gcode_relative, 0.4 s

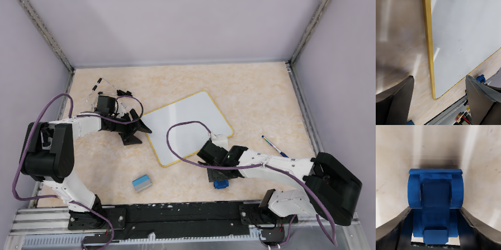R 144 -145 27, 34 4 -94, 13 -99 0, 54. L 322 160 42, 26 -60 -76, 33 -68 65, 64. Camera -115 -33 874, 50 0 -87, -3 -100 -2

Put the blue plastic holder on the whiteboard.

T1 G91 G1 X5.8 Y5.7 Z22.0 A2.3 B-1.6 C0.0 S13.2
T2 G91 G1 X-1.7 Y22.0 Z36.0 A0.6 B-3.8 C1.1 S44.3
